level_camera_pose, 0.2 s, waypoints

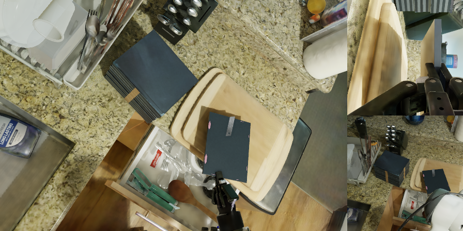R 497 897 -3, -18 14 97, -1 -99 14, 8. Camera 1000, 36 92 18, 93 -36 0
R624724249482514597499401514008

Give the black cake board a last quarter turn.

R629724248458511590499401512001
